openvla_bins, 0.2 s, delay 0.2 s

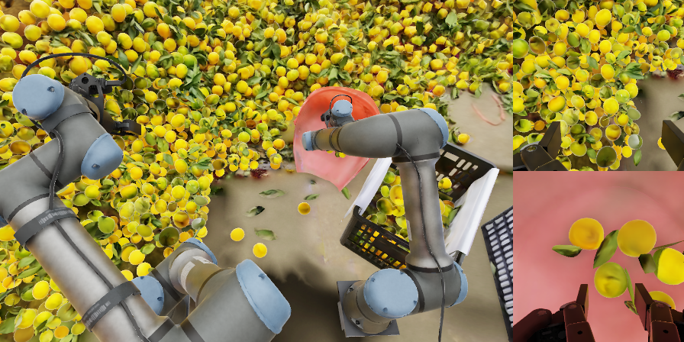R 361 -120 1486, 7 41 91, 97 -25 3, 43. L -362 -95 816, 1 9 100, 100 -4 0, 87. Camera 1239, 0 -55 -84

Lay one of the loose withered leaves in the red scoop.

123 132 118 124 122 112 125 128 128 128 128 128 128 253
